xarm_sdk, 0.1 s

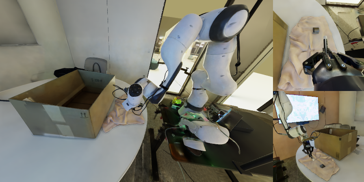R 473 24 73, -1 -55 -83, -100 -3 3, 16. Camera 454 536 553, 4 -85 -53, -98 -13 14
arm.set_servo_cartesian([472.5, 23.9, 73.3, 178.1, -33.4, -87.4])
arm.set_gripper_position(161)

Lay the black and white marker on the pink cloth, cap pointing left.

arm.set_servo_cartesian([486.1, 11.7, 53.0, 179.9, -39.7, -90.0])
arm.set_gripper_position(2)
